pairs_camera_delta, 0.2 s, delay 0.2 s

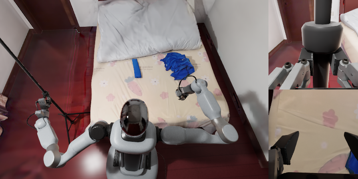R 391 53 1289, -22 27 94, -24 -95 22, 74. L -782 30 1275, -18 -85 50, 98 -12 15, 23. Camera 1457, 1 -48 -88

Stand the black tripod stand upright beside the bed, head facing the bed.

R: position x=+0 y=+0 z=+0 rotation rx=+0.0 ry=+0.0 rz=+0.1 grip=+1 | L: position x=-41 y=-12 z=+3 rotation rx=+3.6 ry=+1.8 rz=-2.6 grip=-23
